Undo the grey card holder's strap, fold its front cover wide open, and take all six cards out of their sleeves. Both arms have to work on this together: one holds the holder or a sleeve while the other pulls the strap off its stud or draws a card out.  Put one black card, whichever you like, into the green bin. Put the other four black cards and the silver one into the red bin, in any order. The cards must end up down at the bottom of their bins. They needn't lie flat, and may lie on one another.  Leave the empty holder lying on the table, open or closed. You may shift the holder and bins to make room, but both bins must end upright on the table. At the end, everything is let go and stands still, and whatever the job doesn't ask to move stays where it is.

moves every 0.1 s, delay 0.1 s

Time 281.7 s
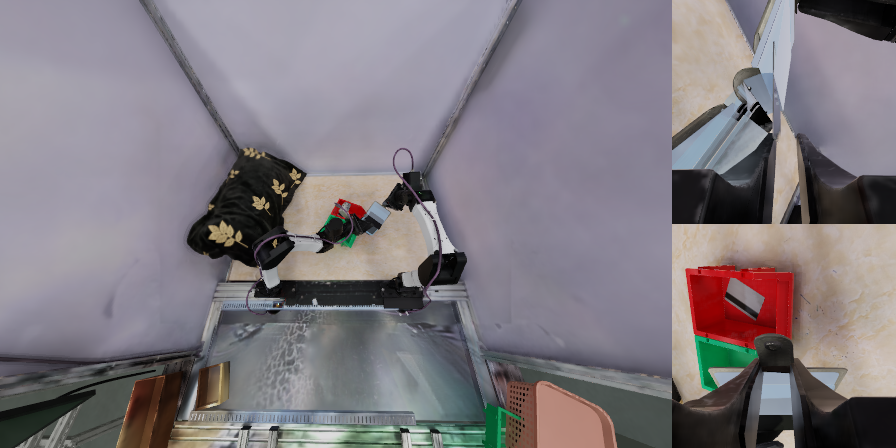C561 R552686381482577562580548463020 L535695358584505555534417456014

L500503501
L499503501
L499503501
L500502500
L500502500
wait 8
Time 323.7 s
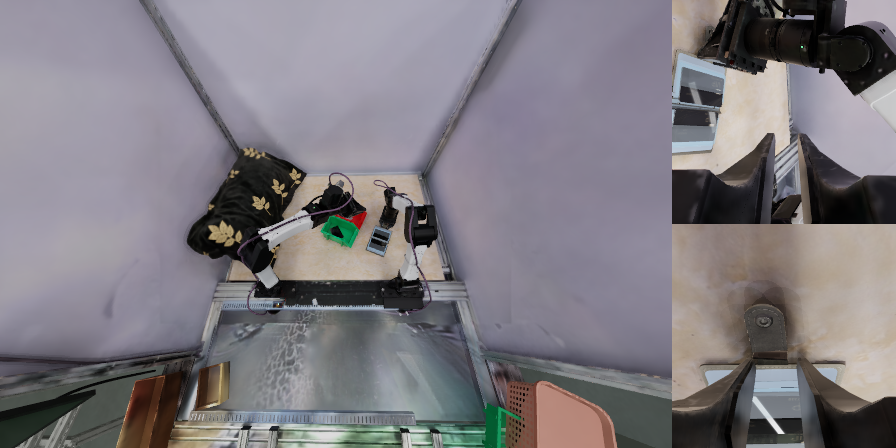C561 R562742379506599513591499459030 L524680369575543550552415495015

R501505506505502497500
R501505506505502497500
R501505506505502497500
R501505506505502497500
R501505506505502497500
R501505506505502497500
R501505506505502497500
R501505506505502497500
R501505506505502497500
R501500505505500497500
R500495505505499497500
R501494507505498497500
R501494509505498497500
R501497509505498498500
R501499509505498498500
R501502509505498498500
R500505509505498498500
R501505509505499498500
R501505509505499498500
R501505509505499498500
R501505509505499498500
R501505509505499498500
R501505509505499498500
R501505509505499498500
R501505509505499498500
R501505509505499498500
R501505509505499498500
R501505509505499498500
R501505509505499498500
R501505509505499498500
R500501507505499498500
R500498506505499498500
R500494505505499498500
R500491504505499498500
R500490505505499498500
R500489505505499498500
R501489508505499498500
R501489510505499498500
R501489510505499498500
R501489510505499498500
R501489510505499498500
R501489510505499498500
R501490509504499498500
R500491506503499498500
R500493503
R500495501
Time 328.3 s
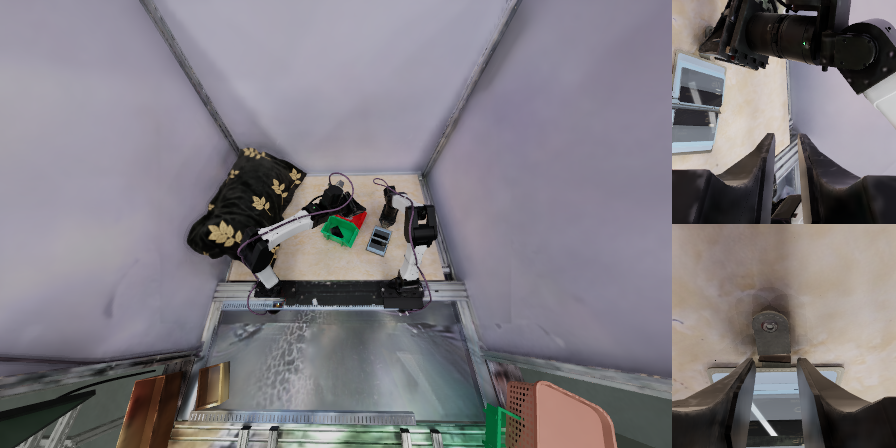C561 R562741382508598515591499459030 L524680369575543550552415495015

R500495500
R500496500
R500496500
R500496500
R500497500
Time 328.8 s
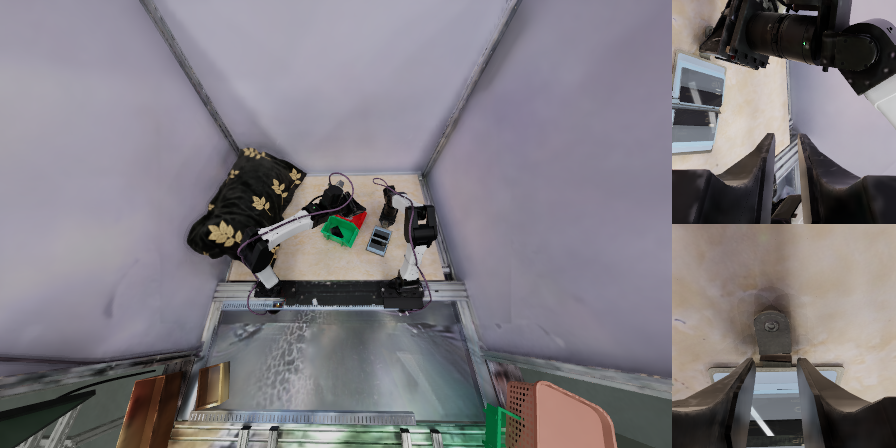C561 R562740382509598516591499460030 L524680369575543550552415495015

R500498499
hold
hold
hold
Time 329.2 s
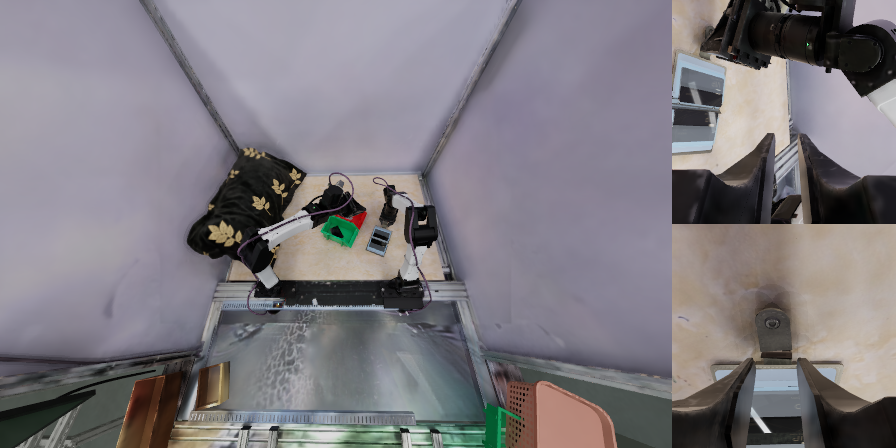C561 R562740382509598516591499460030 L524680369575543550552415495015

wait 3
R500503500
R500505499
R500507499
R499509499
R499512498
R499514497
R500514496499500500469
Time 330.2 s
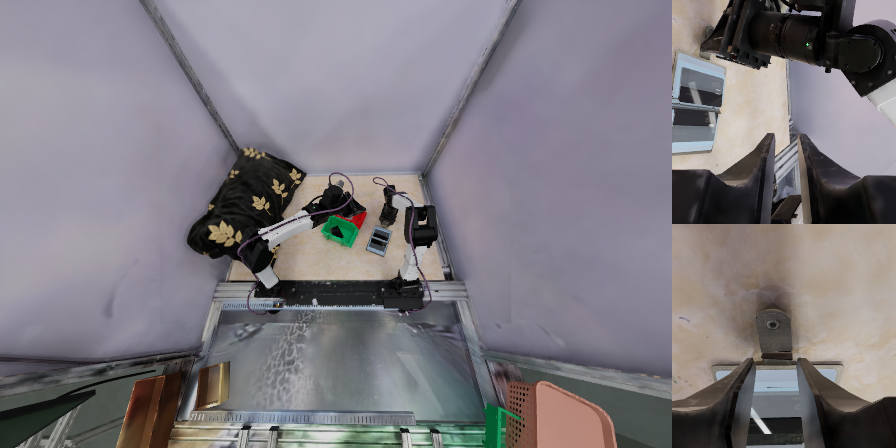C561 R562740382508598517591499460030 L524680369575543550552415495015

R500513496499500500469
R500511496499500500481
R500511496499500500481
R500511496499500500481
R500511496
R500511496
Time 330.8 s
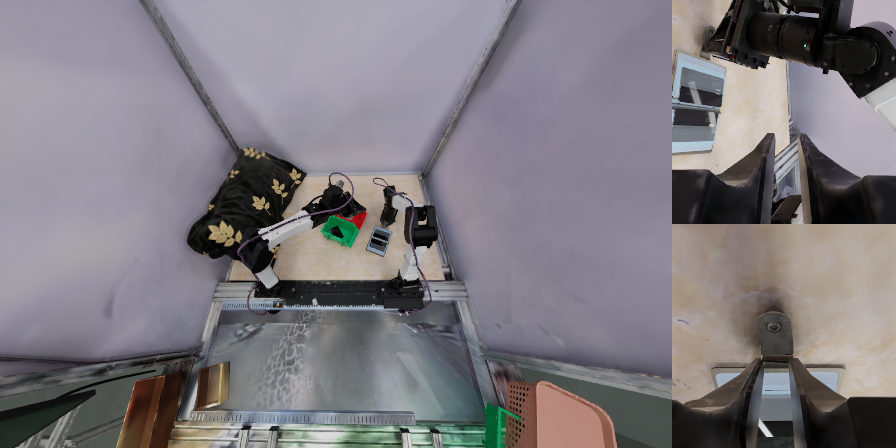C561 R562741382508598518591500460019 L524680369575543550552415495015

R500511496
R500511496
R500511496
R500511496
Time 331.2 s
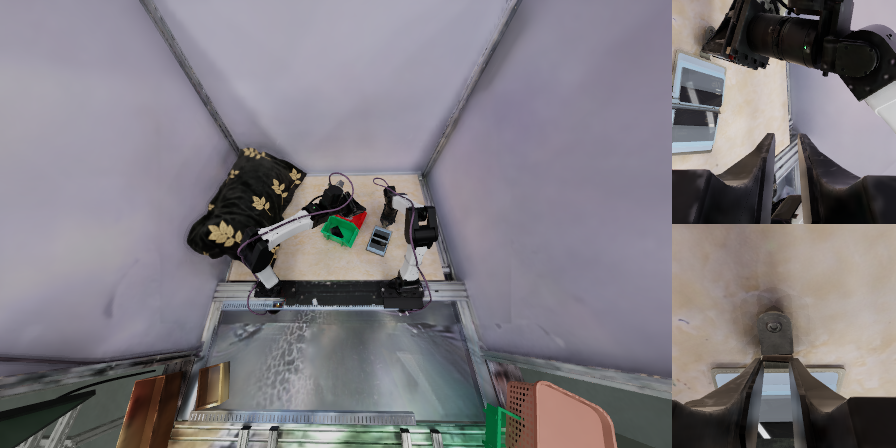C561 R562741382508598519591500460019 L524680369575543550552415495015

R500511496
R500511496
R500511496
R500511496
R499511496
R500511496
R500511496
R500511496
R500511496
R500507497497500500514
R500503497497500500512
R500503497497500500511
R500503497
R500504497
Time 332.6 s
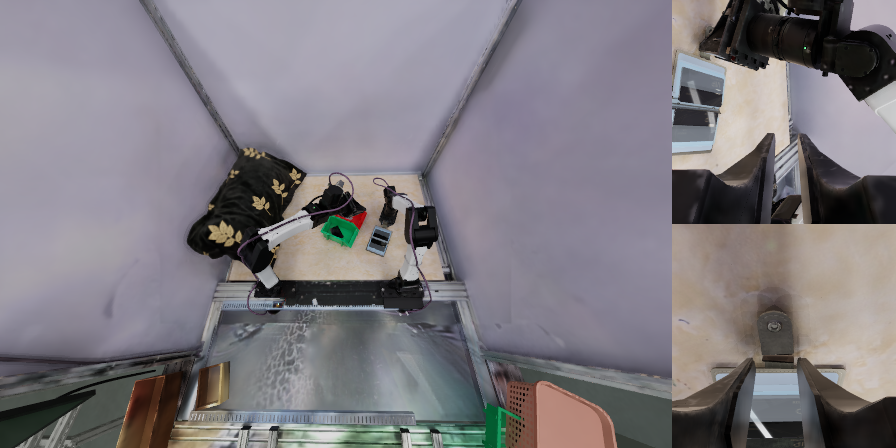C561 R562741382508598519591500460031 L524680369575543550552415495015

R499506497
R499507497
R499508496
R499510496
R499511496
R499510496
R499509497
R499508497
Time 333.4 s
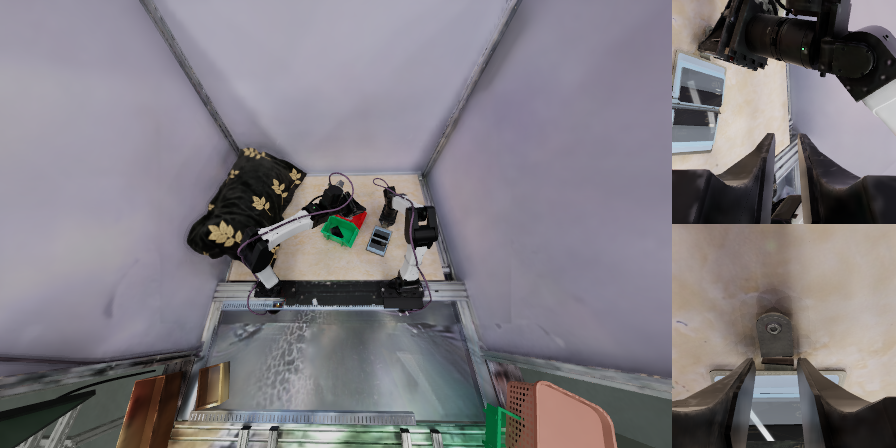C561 R562741382508598519591500460031 L524680369575543550552415495015

R499508497
R499508496497500500500
R499507497
R499503498
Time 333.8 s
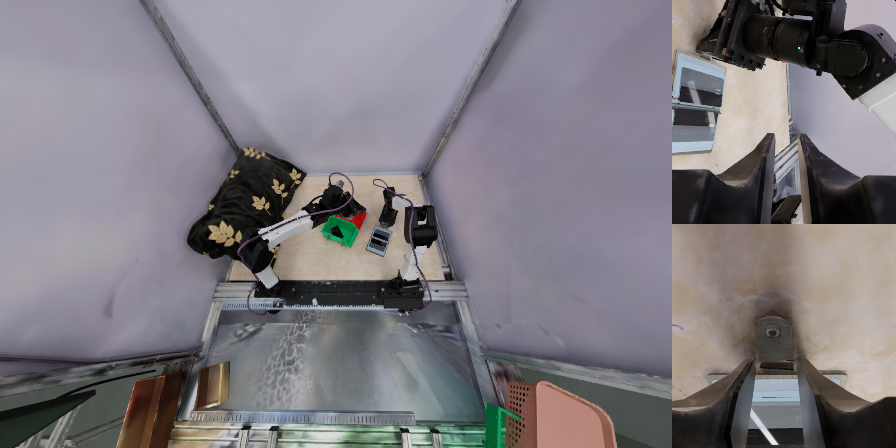C561 R562743382508598517591499460031 L524680369575543550552415495015

R499502498
R499502498
R500502499
R499502498
R499502498
R500502499
R500501499
R500501499
R500502499
R500501499
R500501499499500500469
R500501499499500500469
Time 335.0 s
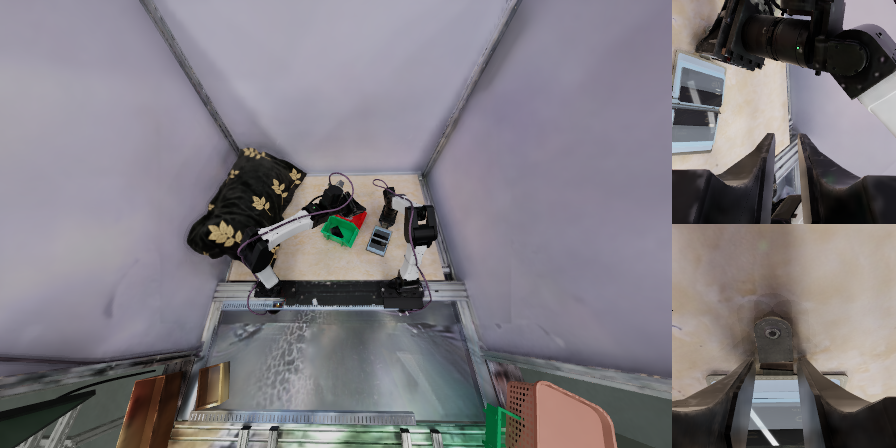C561 R561743382508598518592500460020 L524680369575543550552415495015

R501501498499500500480
R501501498499500500481
R501501498499500500481
R501501498
R501501498
R501501498
R501501498
R501501498
R501501498
R501501498
R501501498
R501501498
R501501498
R501501498
R501501498
R501501498
R501501498
R501501498
R501492498
R501483498
R501470498502500501490
R500458500505500501490
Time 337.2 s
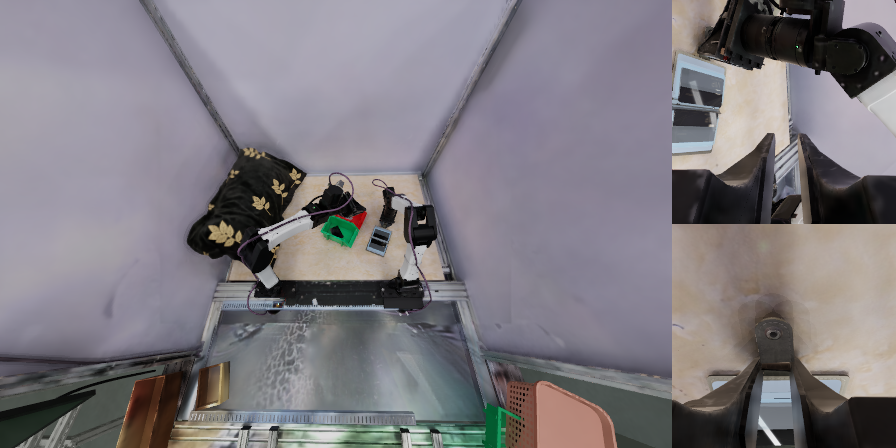C561 R561743380508599514592498460020 L524680369575543550552415495015

R499442503511501503490
R497426508517501504490
R496415511522501505490
R496430511519501505490
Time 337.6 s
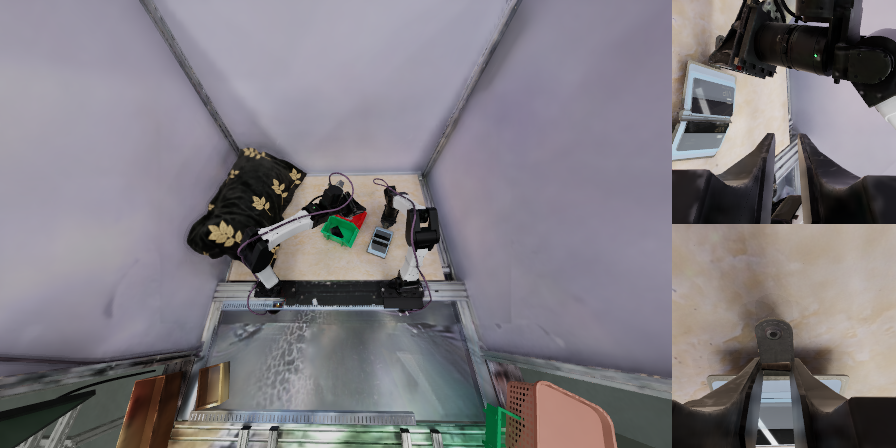C561 R561732378507598519592501460020 L524680369575543550552415495015

R495433508519501505490
R494437505519502506490
R493431504521503507490
R491425504526504509490
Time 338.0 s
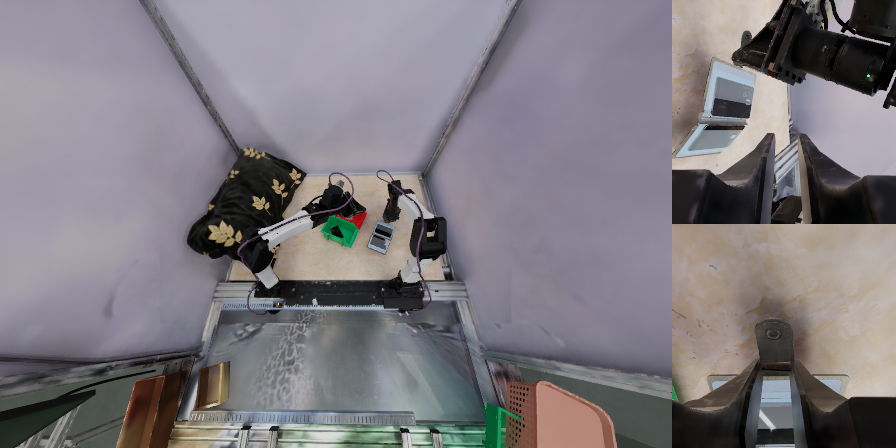C561 R561719379505595530591508460020 L524680369575543550552415495015

R490426504527505510490
R488432503528505510490
R487439503528506511490
R486443504530507511490
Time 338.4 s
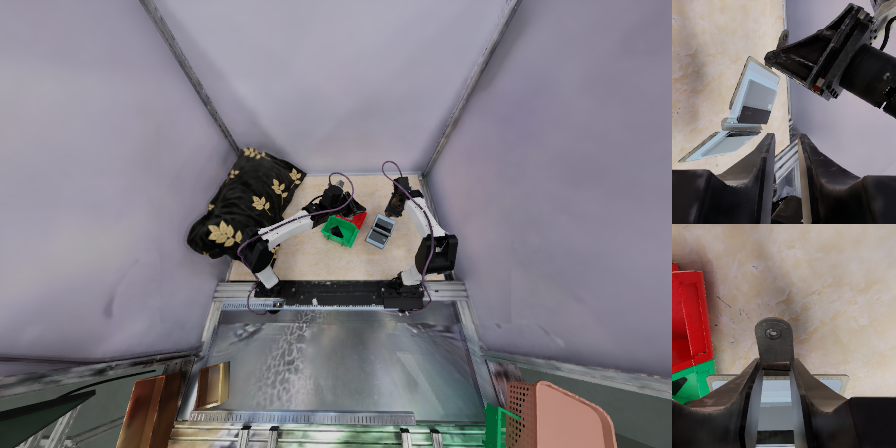C561 R559704378501588548589522459020 L524680369575543550552415495015

R486441506532507512490
R486437509534508512490
R487434511535508512490
R492445512529507510490
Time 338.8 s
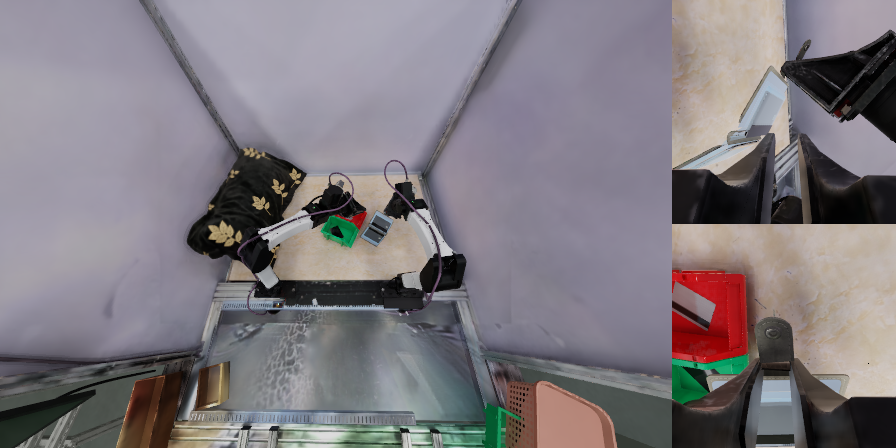C561 R554694376497576565584537461020 L524680369575543550552415495015

R496456512522506507490
R500466512516505505490
R501471510513503504490
R501472509512502503490
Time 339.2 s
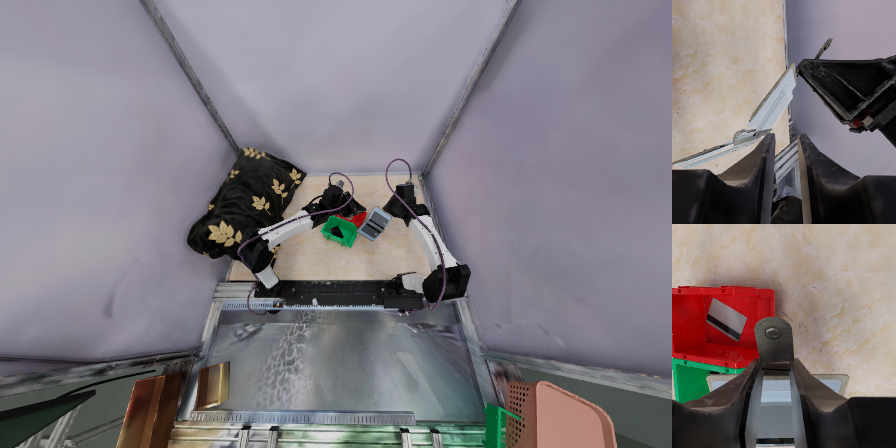C561 R553690377497570571581543461020 L524680369575543550552415495015

R501473509512502503490
R501474508512502503490
R501477506510502502490
R501484504507501501490
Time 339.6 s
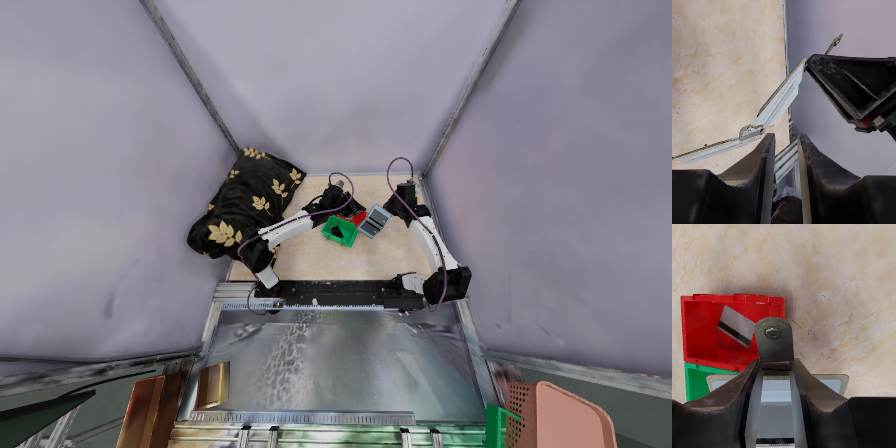C561 R553685379496564577580548464020 L524680369575543550552415495015

R501494503
R501501502
R501503501
R500503500
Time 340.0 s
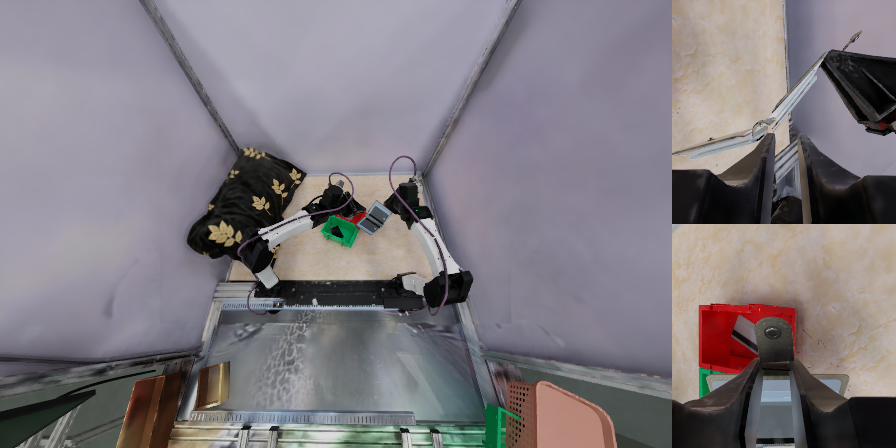C561 R553683380496561579579550465020 L524680369575543550552415495015

R500503500
R500503500
R500503500
R500503500
R500503500
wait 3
L508500496505495499500
L516500491509490498500
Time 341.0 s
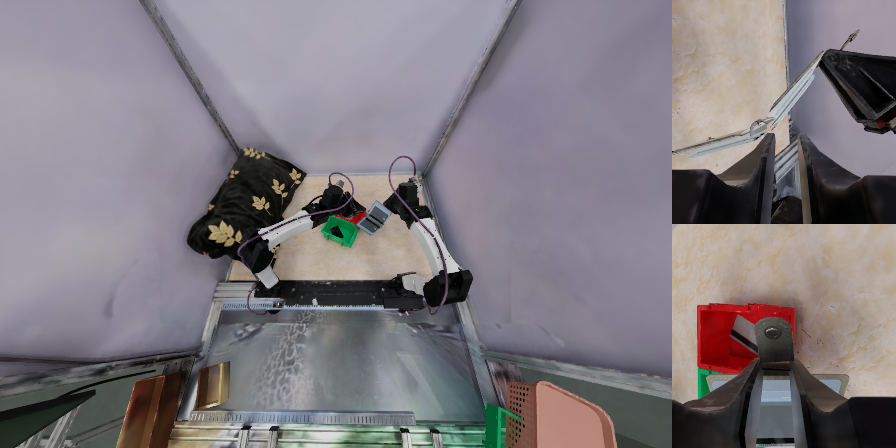C561 R553683380496562579580550465020 L525680369575543551552415495015

L525504487511488497500
L528508487509488497500
L518505498507489497500
L515510506504491498500
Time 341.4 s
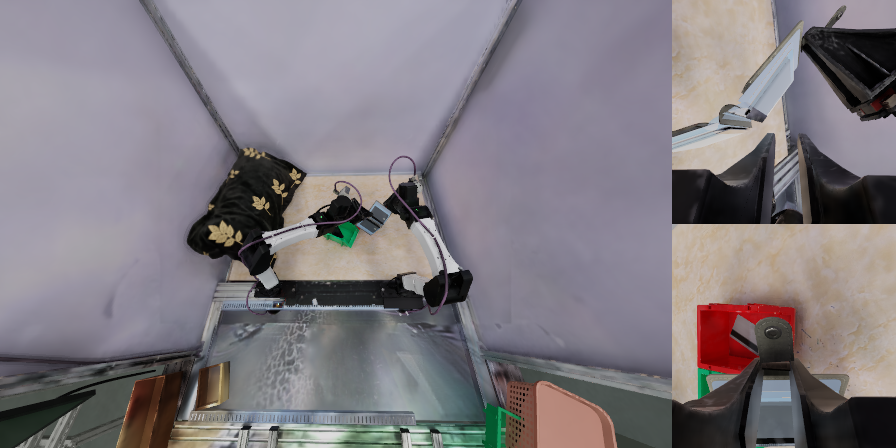C561 R553683380496562579580550465020 L533678362573535559550414489015

L515521507501493501500
L517528503499495502500
L518528500498497503500
L514519499498498501500
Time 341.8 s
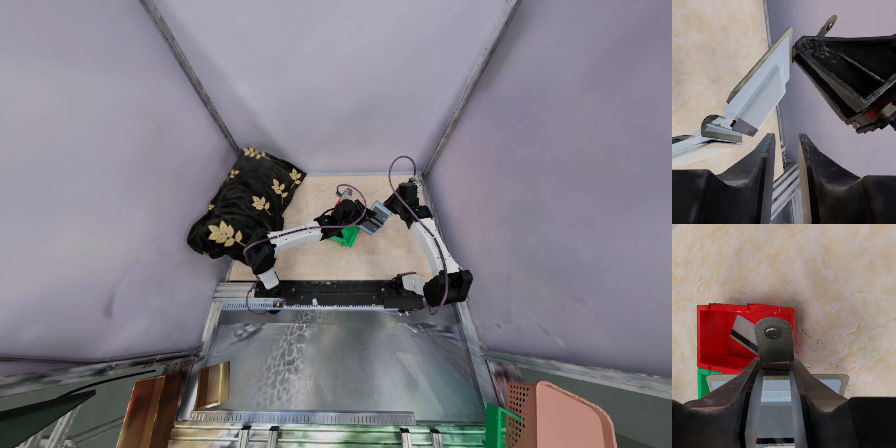C561 R553684380496562579580549465020 L537682363570534563551415490015

L512513501
L510511502
L512512501
L512513500
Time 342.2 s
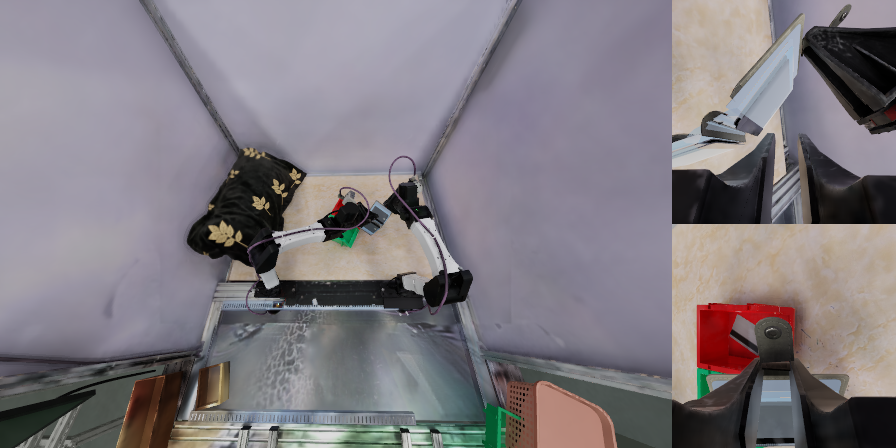C561 R553684380496562579580549465020 L539684362570534563551414490015

L509514501
L506515502
L504512503
L503513502
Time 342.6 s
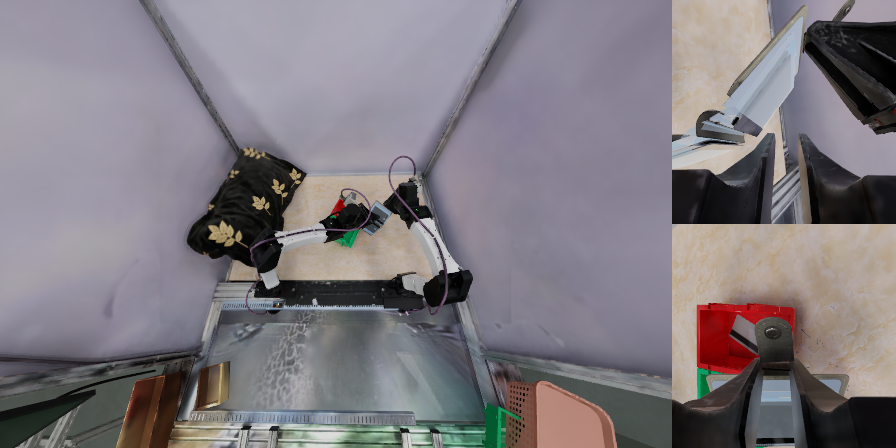C561 R553684380496562579580549465020 L540684362570533563550414490015

L503515502
L502517501499498502500
L502517501498498503500
L502517501498498503500
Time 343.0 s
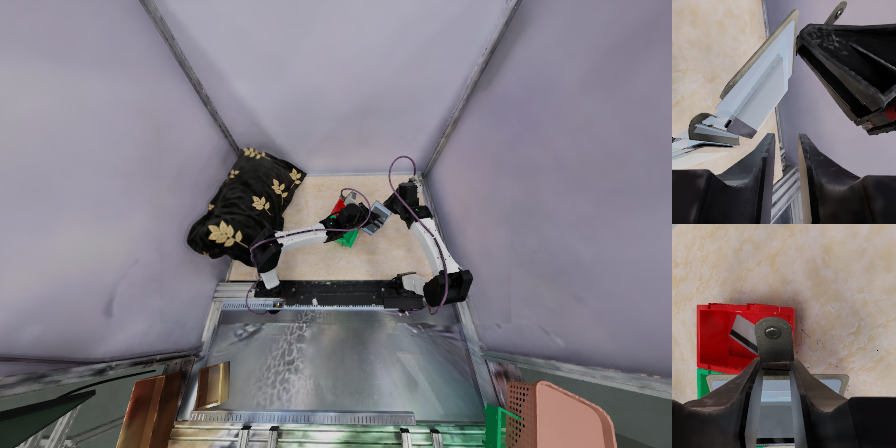C561 R553684380496562579580549465020 L540684362570532564549413489015

L502518500498499503500
L501514499
L500508499
L499502499
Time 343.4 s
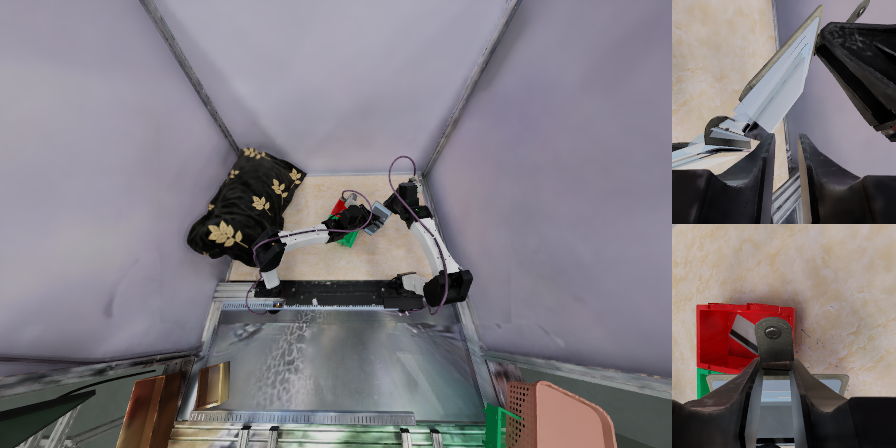C561 R553684380496562578580549465020 L541689362568535564551415491015

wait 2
L499500500
L499501500
L498501500
L498501500
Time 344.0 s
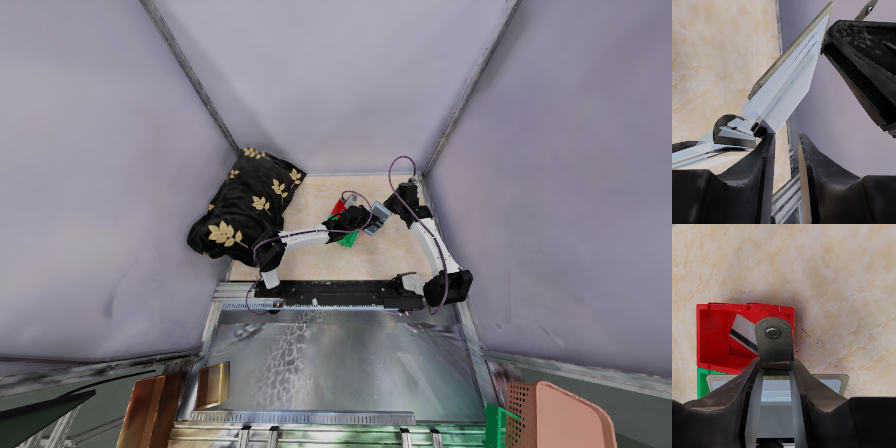C561 R553684380496562578580549465020 L540690362568535564552415492015

L498500499
L497500499
L497499499
L498497499
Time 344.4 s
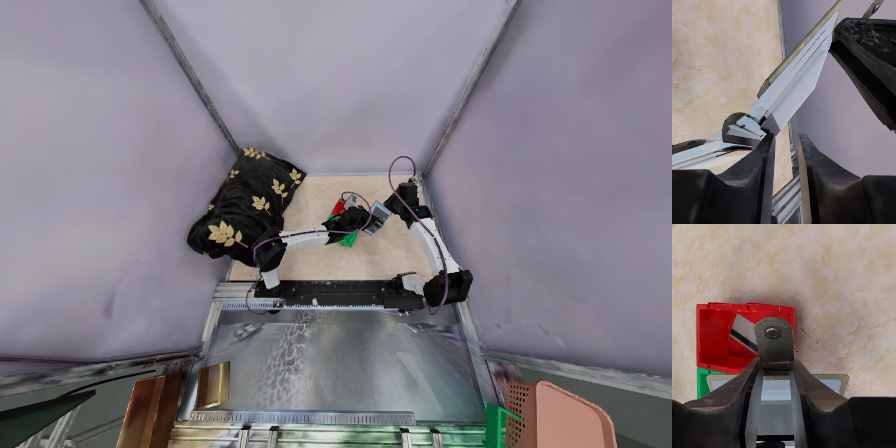C561 R553684380496562578580549465020 L540691362568535564552415492015

L499495500
L499493500
L499494500
L499494500
L499494500
L499494500
L499494500
L499494500
L499494500
L499495500
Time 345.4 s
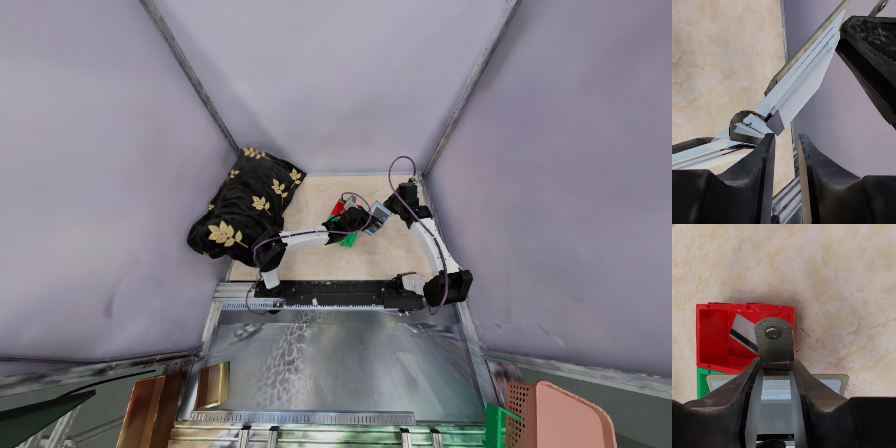C561 R553684380496562578580549465020 L540691362568535564552415492015

L500497500
hold
hold
hold
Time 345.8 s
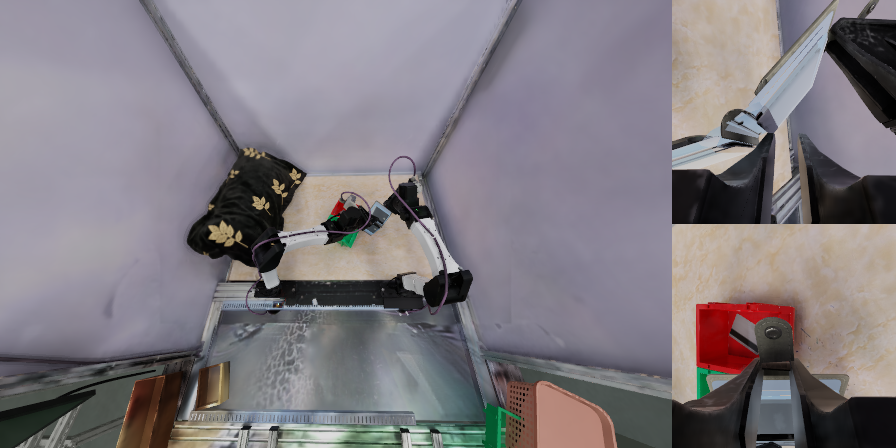C561 R553684380496562578580549465020 L540690362569534564551414491015

L502500501
L503498503
L503499504
L504499504
L504499503
L504500503
L503501503
L503502503
L502503502
L501503501
L500504500
L499505499
L498506499
L497507498
L498504498
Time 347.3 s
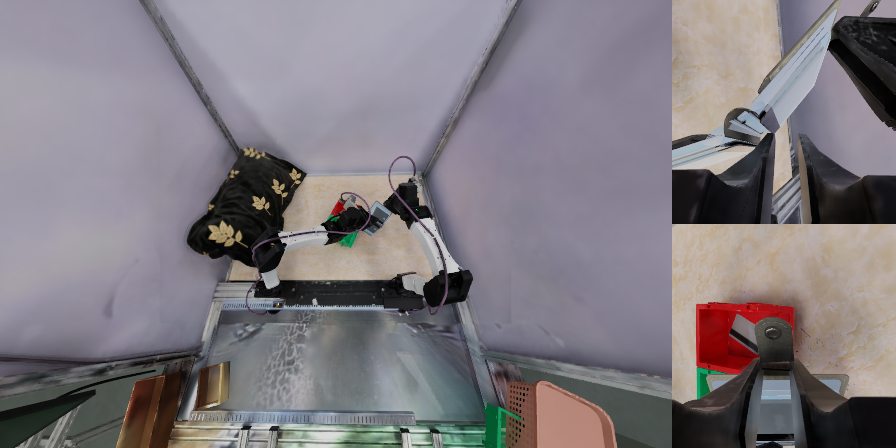C561 R553684380496562578580549465020 L539691362568535564551415491015

L499502499
hold
hold
hold
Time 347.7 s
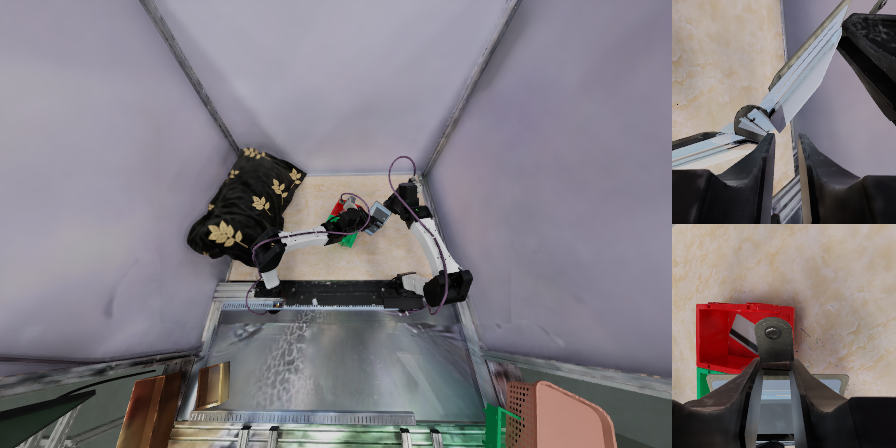C561 R553684380496562578580549465020 L539691361568535564551415492015

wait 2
L501498499
L502496498
L503494500
L504493503
L504493505
L505493506
L504497505
L503502505
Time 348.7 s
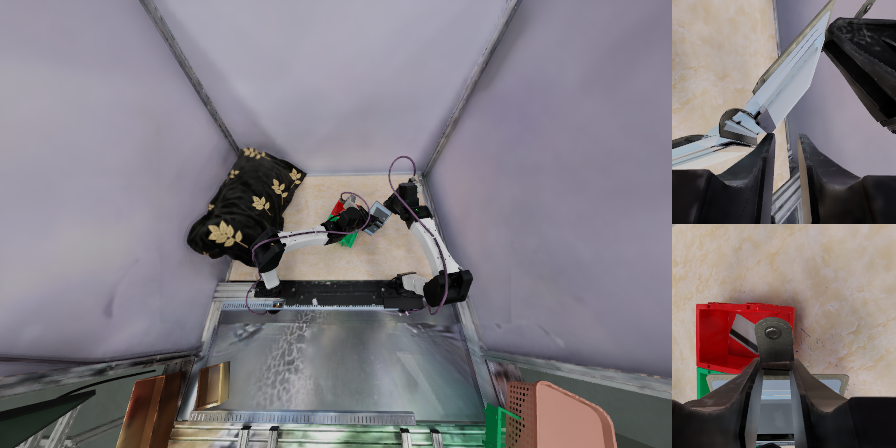C561 R553684380496562578580549465020 L540689362569533564550414491015

L503506505
L502507505
L502507506
L502507506
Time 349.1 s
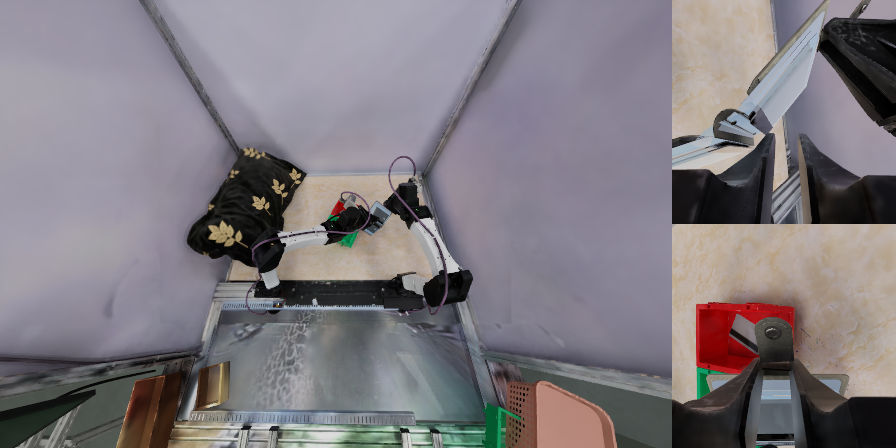C561 R553684380496562578580549465020 L540689362569533564550414490015

L502507506
L502507506
L502507506
L502506505
L502507504
L501508501
L500507500
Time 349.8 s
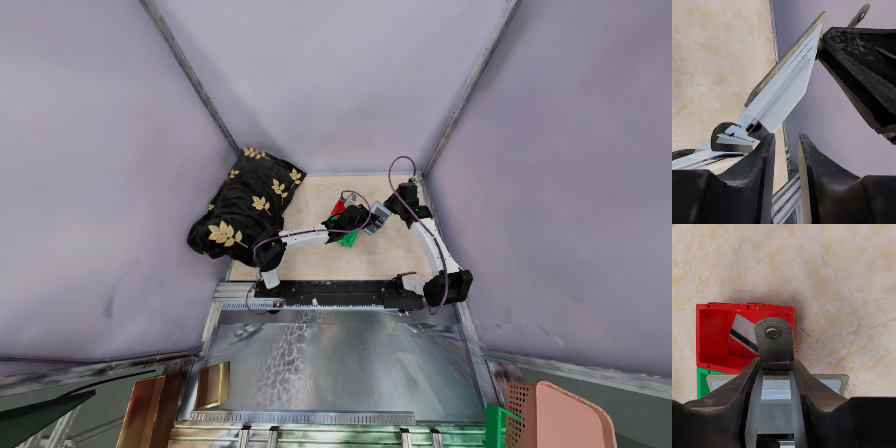C561 R553684380496562578580549465020 L540689363569533564550414491015

L499504499
hold
hold
hold
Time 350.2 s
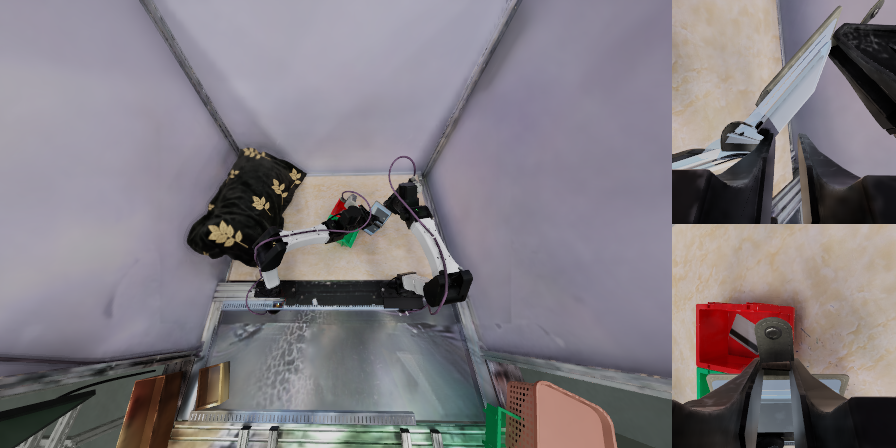C561 R553684380496562578580549465020 L540690363569535564551415491015

hold
L499500499
L498501498
L497502497
L497503495
L496503494
L495504493
L494504492
L494502492
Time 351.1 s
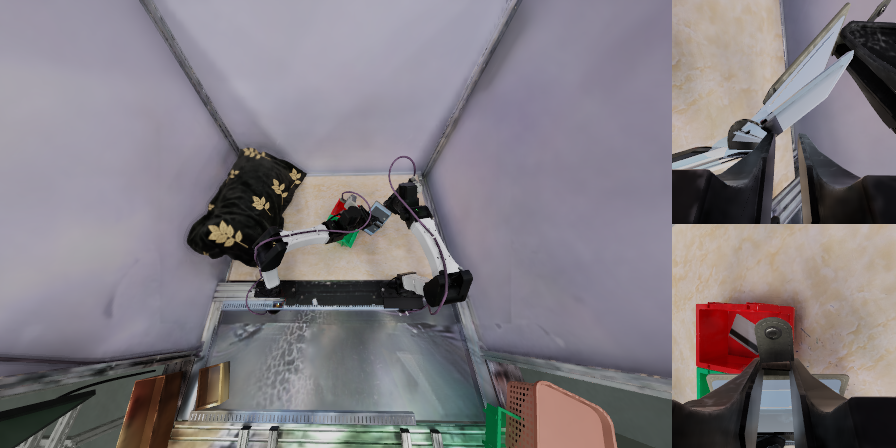C561 R553684379496562578580549465020 L540692363568536563552415492015

L495497493
L495496494
L496494495
L496493495
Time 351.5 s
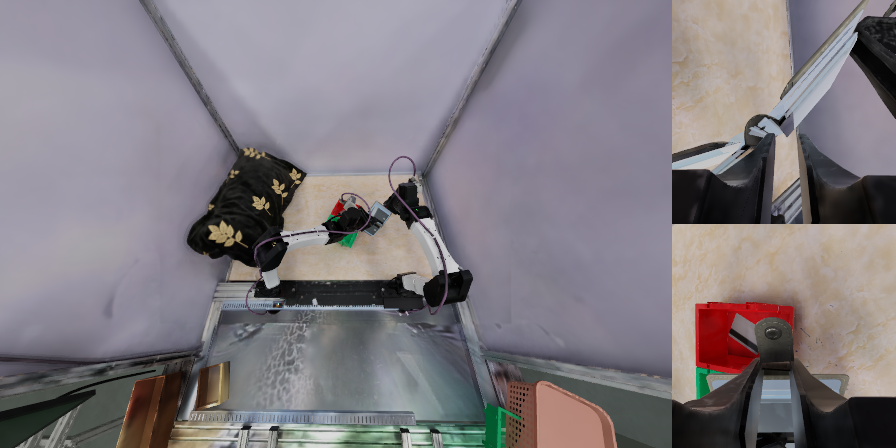C561 R553684379496562578580549465020 L539694362568537563553415492015

L496493495
L496493495
L497493496
L499493498
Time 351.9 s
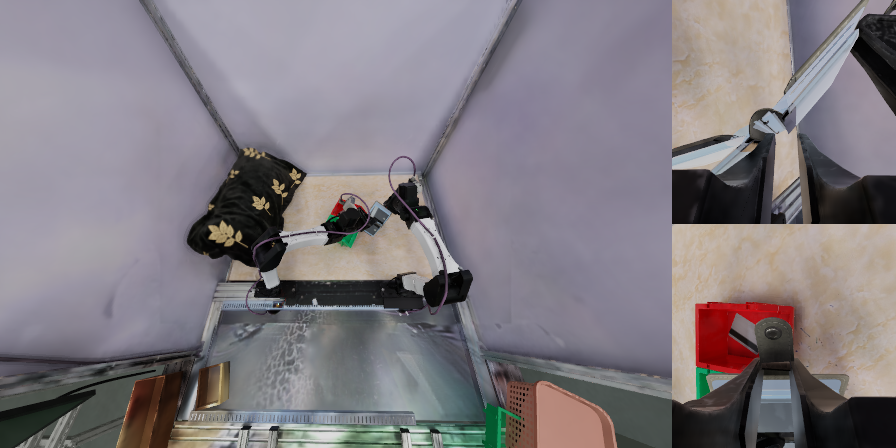C561 R553684379496562578580549465020 L538693362568536563553415492015

L501494500
L501495500
L501497500
L501497499
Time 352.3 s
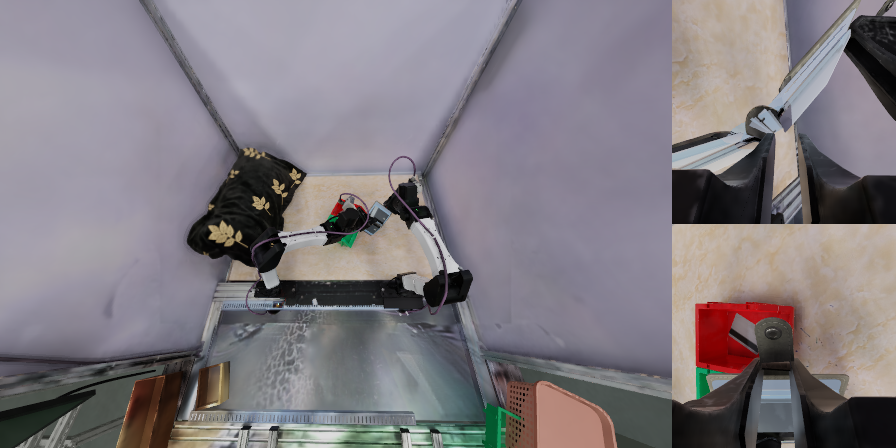C561 R553684379496562578580549465020 L538692362568535564552415491015

hold
hold
hold
hold
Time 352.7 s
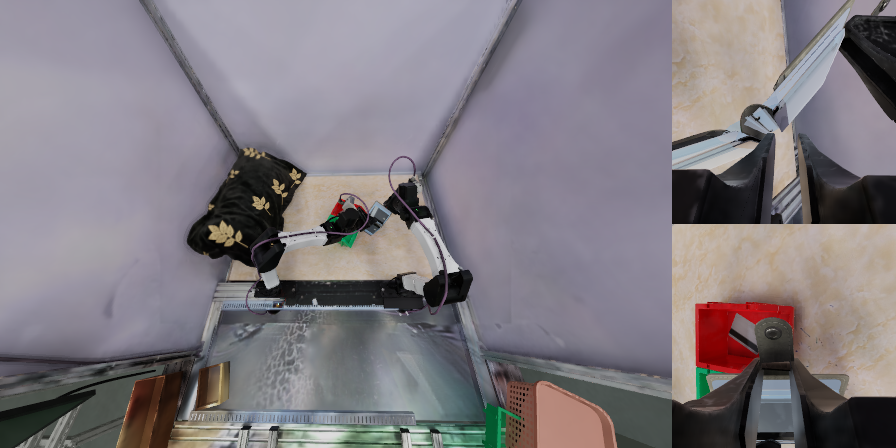C561 R553684379496562578580549465020 L538692362569534564551415491015

hold
L500501501
hold
L500501502
L501501503
L501500503
L502500504
L502500504
L502500503
L502500504
L502500504
L502500503
L502500502
L503501501
L502502501
L502504500
L501506500
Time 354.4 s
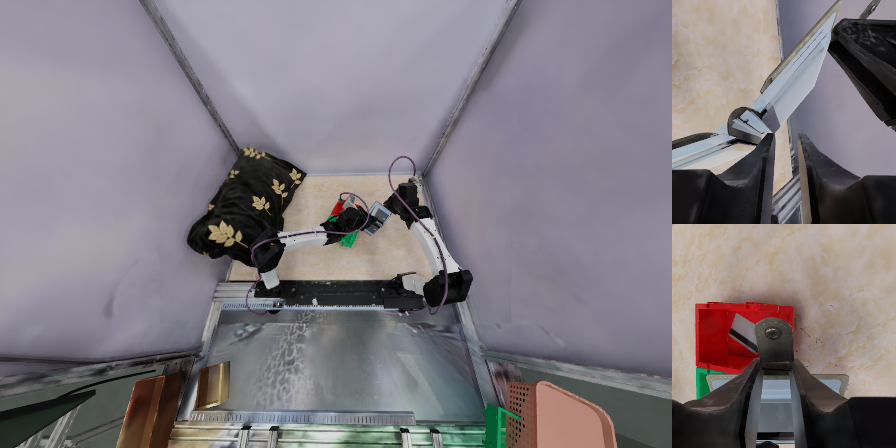C561 R553684379496562578580549465020 L539690362569533564550414490015

L501507499
L500506499
L500503499
hold
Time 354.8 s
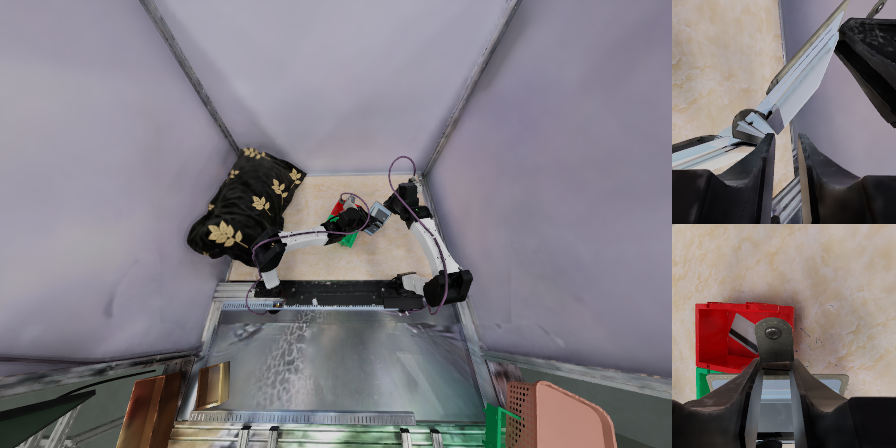C561 R553684379496562578580549465020 L539691362569534564551414491015

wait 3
L499502500
L499502501
L499503501
L499503501
L499503501
L499503501
L499503502
L499503502
L499503501
L499502502
L499501502
L499501501
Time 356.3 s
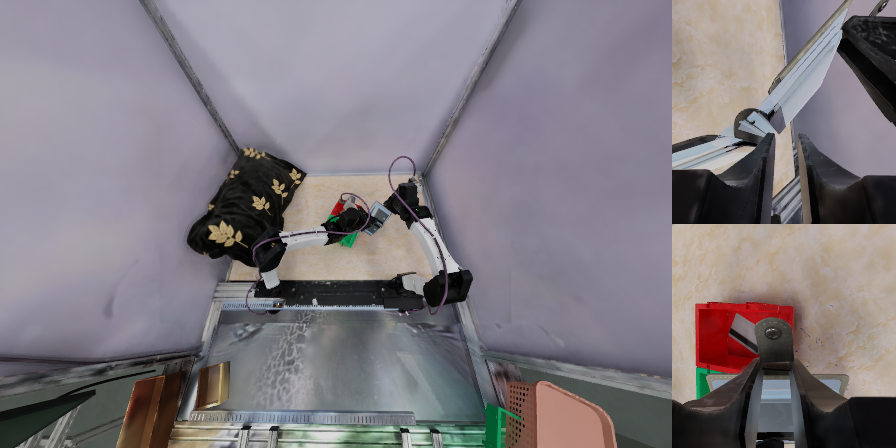C561 R553684379496562578580549465020 L539692362569534564551414491015

hold
hold
hold
L500501501
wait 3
L501499502
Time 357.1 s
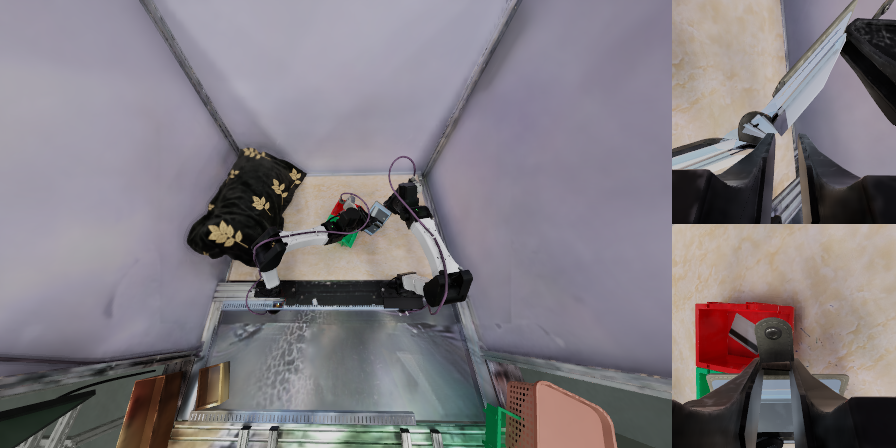C561 R553684379496562578580549465020 L539692362569535564551415491015

L501498503
L502498503
L503496503
L503495503
L503495503
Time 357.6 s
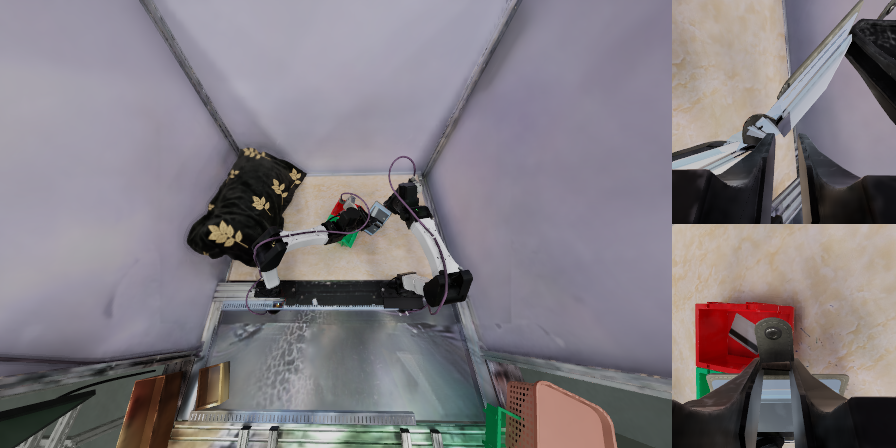C561 R553684379496562578580549465020 L539693363569535564552415492015

L502495503
L501495502
L501494502
L501494502
L501494502
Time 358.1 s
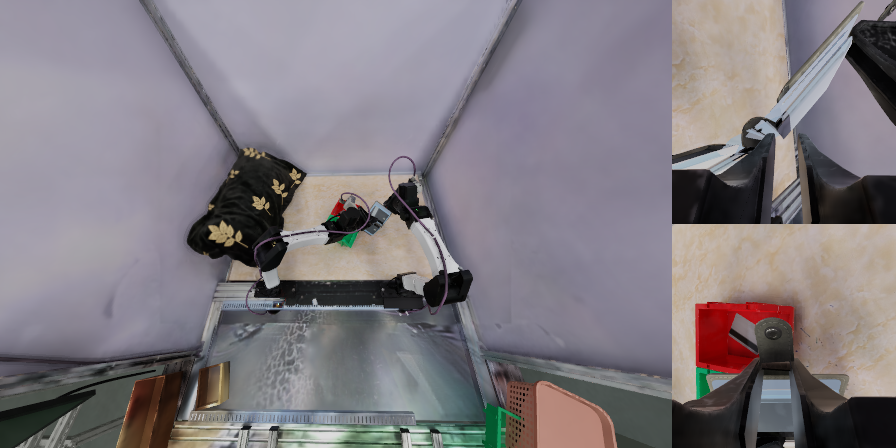C561 R553684379496562578580549465020 L539693363569535564551415491015

L501497501
hold
hold
hold
